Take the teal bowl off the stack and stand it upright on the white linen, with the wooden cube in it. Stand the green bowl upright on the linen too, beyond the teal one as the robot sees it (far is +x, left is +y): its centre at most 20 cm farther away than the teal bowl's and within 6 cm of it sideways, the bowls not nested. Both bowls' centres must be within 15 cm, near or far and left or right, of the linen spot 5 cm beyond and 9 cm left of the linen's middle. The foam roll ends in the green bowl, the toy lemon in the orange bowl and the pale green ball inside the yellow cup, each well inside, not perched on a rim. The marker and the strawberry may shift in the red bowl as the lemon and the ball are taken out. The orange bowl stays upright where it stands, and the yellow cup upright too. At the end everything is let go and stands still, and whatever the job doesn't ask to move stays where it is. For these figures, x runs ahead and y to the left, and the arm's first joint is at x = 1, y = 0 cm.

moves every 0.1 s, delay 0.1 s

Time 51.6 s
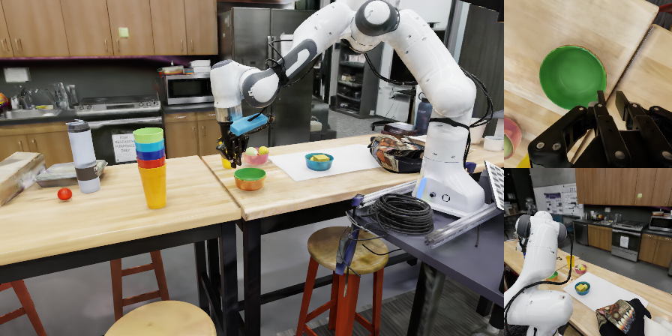C520 R483603527510599511431515430022e587491529

R502499498
R502499499
R502499499
R502499500
R502499501
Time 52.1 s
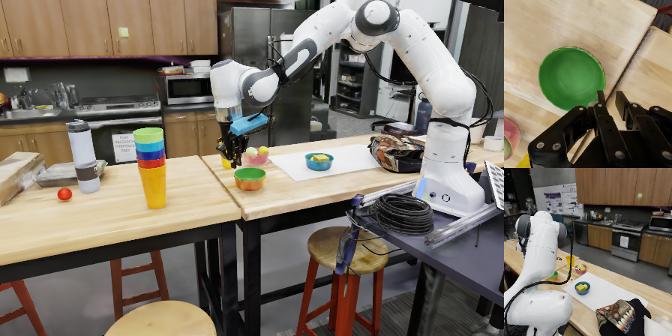C520 R483603526510599510431514429022e587491529

R502499501
R502499501
hold
hold
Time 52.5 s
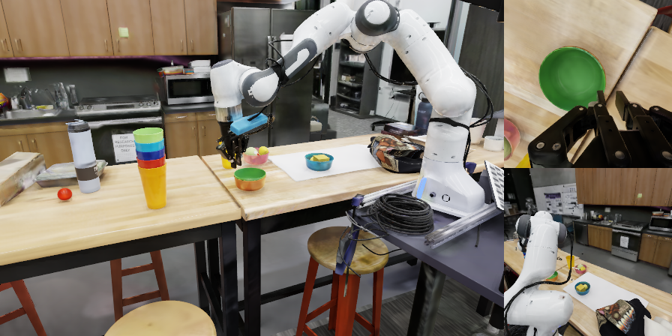C520 R483603527510599510431514429022e587491530

hold
R502500500
hold
hold
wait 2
